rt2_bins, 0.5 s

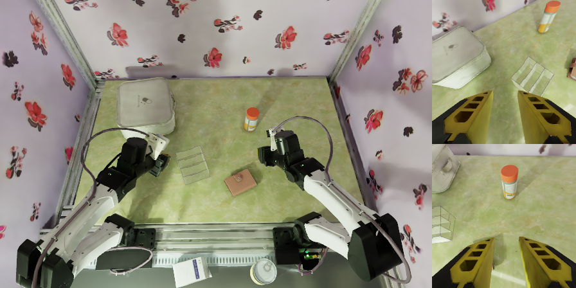R 285 -195 138, 67 22 -71, 23 -97 -8, 36. L 262 186 162, 70 -31 -64, -50 -86 -14, 36. Camera -170 0 972, 50 -1 -87, -1 -100 0

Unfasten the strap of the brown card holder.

0 106 158 121 111 178 150 157 98 91 123 142 155 64 156
